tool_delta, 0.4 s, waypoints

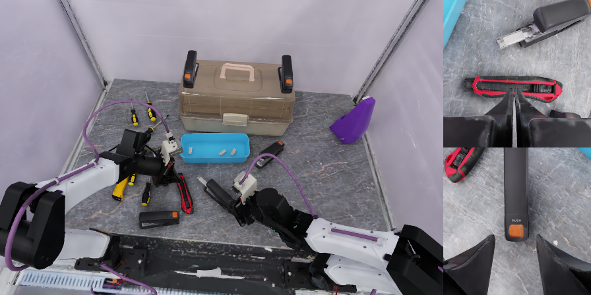R 56 779 305, -64 50 58, 67 0 74, 47. L -130 765 386, 79 58 18, 37 -22 -90, 0. Camera 854, 1 83 55, 100 -1 0

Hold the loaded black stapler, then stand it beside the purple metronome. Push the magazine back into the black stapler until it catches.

R510501542500506500501 L522465544492479477500
